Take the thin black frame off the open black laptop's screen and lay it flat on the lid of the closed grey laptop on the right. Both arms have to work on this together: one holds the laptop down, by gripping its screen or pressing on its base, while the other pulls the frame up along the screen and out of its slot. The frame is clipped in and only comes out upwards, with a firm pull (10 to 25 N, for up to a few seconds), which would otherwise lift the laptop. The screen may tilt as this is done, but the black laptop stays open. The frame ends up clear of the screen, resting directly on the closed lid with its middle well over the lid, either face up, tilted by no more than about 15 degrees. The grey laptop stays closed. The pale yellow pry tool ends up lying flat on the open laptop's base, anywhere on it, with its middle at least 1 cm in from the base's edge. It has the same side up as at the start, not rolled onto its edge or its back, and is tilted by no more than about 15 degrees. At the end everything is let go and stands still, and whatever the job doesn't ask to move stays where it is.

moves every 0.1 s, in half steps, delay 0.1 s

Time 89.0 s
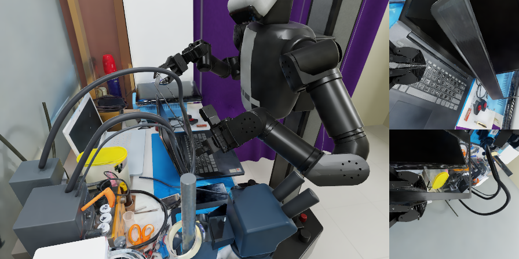C532 R462586476447519417447417514020e562608575 L504652442456572554577499564000e601604368

R486488593480526472490 L554466437
R492496592482532474490 L552468440
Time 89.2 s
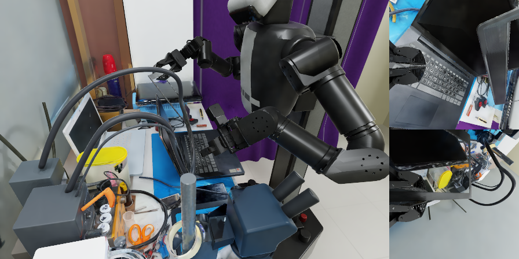C532 R460585486444521420438425524020e566608575 L510648437456572554577499564000e609599365

R498506588482532474490 L538476453
R498504588482534474490 L527482466
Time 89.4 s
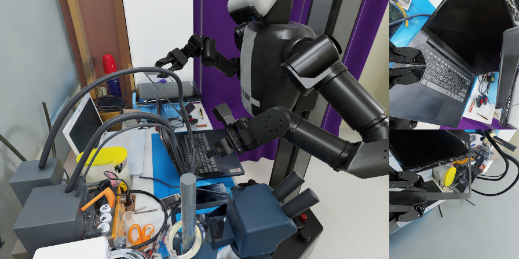C532 R459586495438522425434434535020e572609573 L514645431456572554577499564000e616593364

R498506588482534474490 L512490483
R499502584484532476490 L503494494
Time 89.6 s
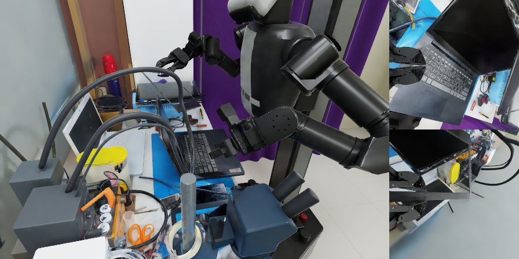C532 R459588504432525431432443547020e577610570 L517644429456572553577500564000e620590364

R496504586484534474490 L500496500e497488490
R498500586484534476490 L500496500e497488488
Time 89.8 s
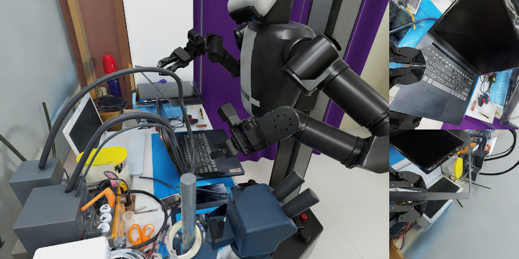C532 R459591515426531440433457560020e579611568 L517644429456572554577499564000e621589363

R497498584484532478490 L500498496
R496500586484532476490
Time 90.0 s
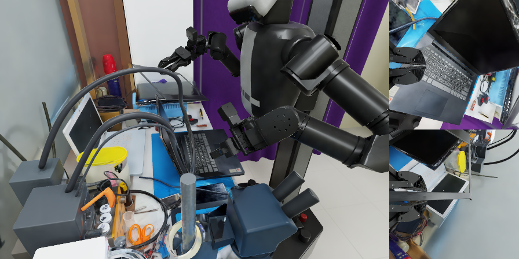C532 R459593523423535446436467570020e578612567 L517644428456572553577500564000e621588363

R494498588484534476490
R494496588484534478490
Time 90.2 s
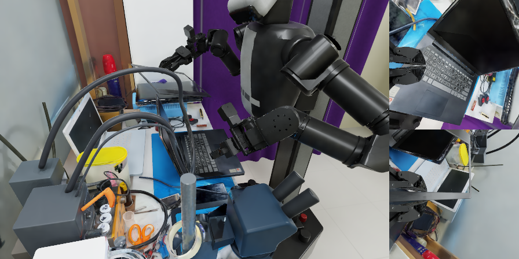C532 R459595529422539451440476576020e576613566 L517644428456572553577500564000e621588363

R494496586486532479490
R496500588486534477490
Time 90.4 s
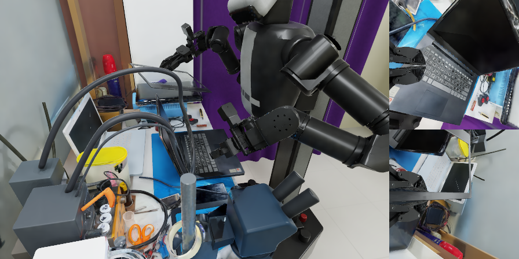C532 R459596538421544458448486584020e571613567 L517644428456572553577500564000e621588363

R498514586492536479490
R502528587500538482490 Le493490489
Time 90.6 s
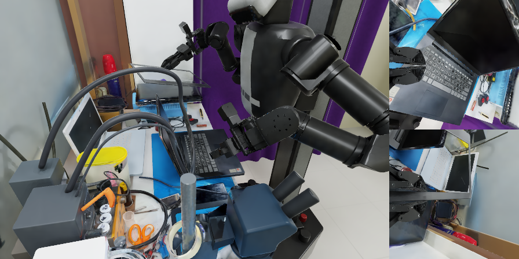C532 R459598547420550466458495591020e567611570 L517644428456572553577500564000e621587362

R516554592506544476490e539434582 Le493488487
R525570607512552475490e544436572
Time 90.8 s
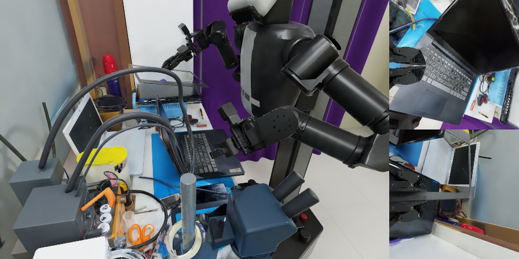C532 R459601551420552470463496593020e568609573 L517643428455572553577500564000e620587362

R534586619515558471490e544452552
R539594626517562471490e537468531
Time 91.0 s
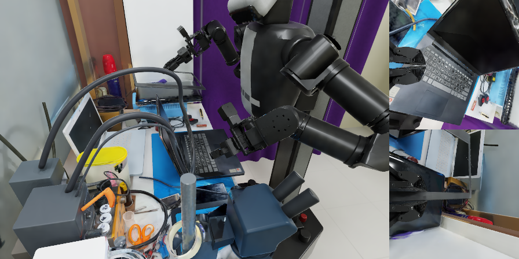C532 R460608559421559483476495597020e571605578 L517644428456572553577500564000e620586361

R536594610514552475490e545476518
R531590585510538481490e553478513
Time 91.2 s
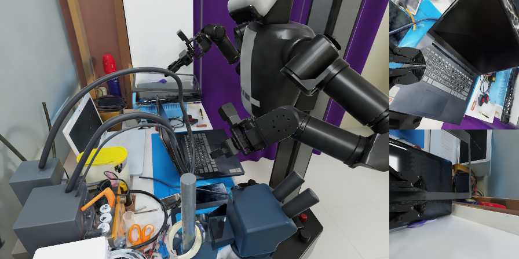C532 R462616569424564501494491599020e575603580 L517644428456572553577500564000e620586361

R519566536503514490490
R505538509 Le493490489
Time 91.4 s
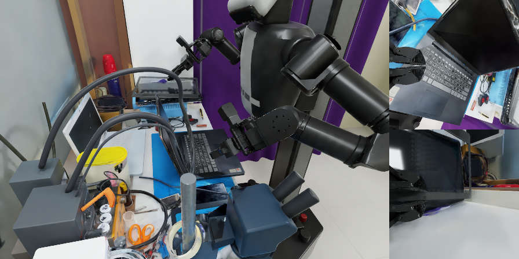C532 R464624574427568506499491600020e580601581 L517644428456572553577500564000e620586361

R504520502e531472517 Le493490487
R504510500e524466524
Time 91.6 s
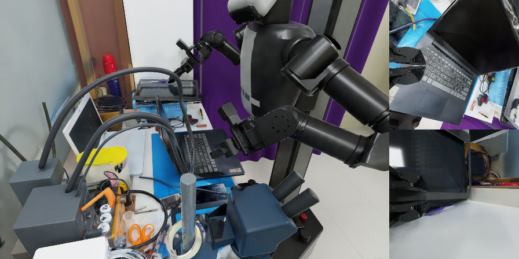C532 R464625574426567506499491600020e582600581 L517643428456572553577500564000e620585360

R506506505504500498515
R502502502502500498515
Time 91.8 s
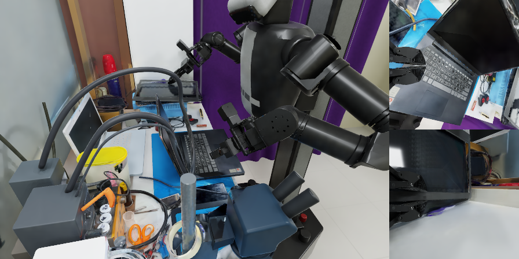C532 R464626574427568506499491600020e584597583 L517644428456572553577500564000e619585360

R498496502502502500513
R498494502502502502506
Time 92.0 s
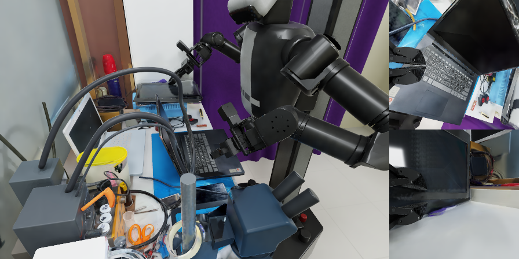C532 R465627574427568506499490600030e585596584 L517644428456572553577500564000e619585360

R498494502
R500496502
